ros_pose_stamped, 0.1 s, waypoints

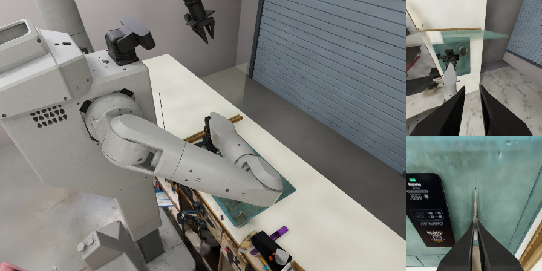R 424 -33 269, 0 0 -100, 5 100 0, 8. L 479 92 801, 33 -24 -91, 94 -1 34, 29. Camera -111 -728 1214, 41 60 -68, 82 -57 0
right_pose: {position: {x: 0.4236, y: -0.0328, z: 0.2694}, orientation: {x: 0.026, y: 1.000, z: -0.001, w: 0.000}}
right_gripper: {position: 0.0080}
left_pose: {position: {x: 0.4788, y: 0.0918, z: 0.8012}, orientation: {x: 0.710, y: 0.672, z: 0.038, w: 0.206}}
left_gripper: {position: 0.0293}

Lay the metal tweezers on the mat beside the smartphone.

right_pose: {position: {x: 0.4247, y: -0.0315, z: 0.2643}, orientation: {x: 0.022, y: 1.000, z: 0.002, w: 0.001}}
right_gripper: {position: 0.0000}
left_pose: {position: {x: 0.4787, y: 0.0917, z: 0.8013}, orientation: {x: 0.710, y: 0.672, z: 0.038, w: 0.208}}
left_gripper: {position: 0.0299}
